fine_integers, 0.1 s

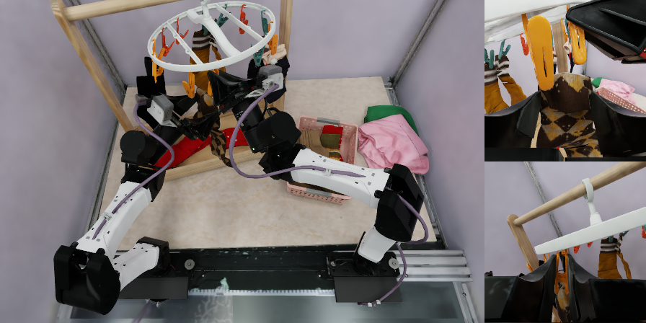R 331 94 474, 77 42 48, 62 -69 -38, 16. L 323 133 380, 64 -69 32, -73 -68 -2, 72. Camera -158 16 955, 48 4 -88, 0 -100 -4
33123,9407,47383,-12900,-282,-19408,1644,32321,13323,38043,13963,-6227,19672,7223

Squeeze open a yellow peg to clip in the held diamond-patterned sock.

33040,9595,47301,-12894,-399,-19395,0,31895,12543,39284,13668,-6689,19419,6222
